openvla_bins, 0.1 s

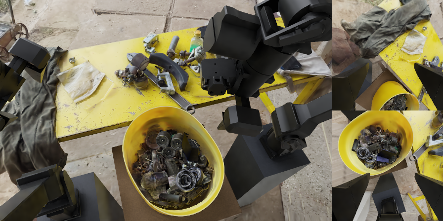R 116 -5 495, -27 52 81, 3 -84 55, 85. L -297 -27 490, -13 24 96, 42 -87 27, 85. Camera 592, 1 -55 -84

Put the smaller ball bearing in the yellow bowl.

done
